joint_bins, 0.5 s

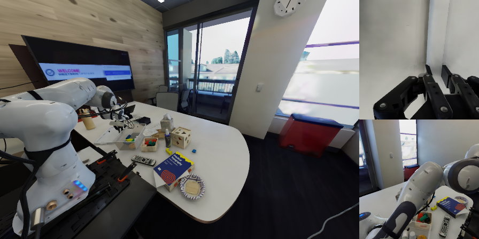R joints 34 78 16 -64 -7 144 6, 502 546 25, -8 18 -98, -57 80 20, 24. Camera -1 -538 660, 78 45 -44, 50 -87 -1

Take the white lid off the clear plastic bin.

128 128 128 128 128 127 128 133
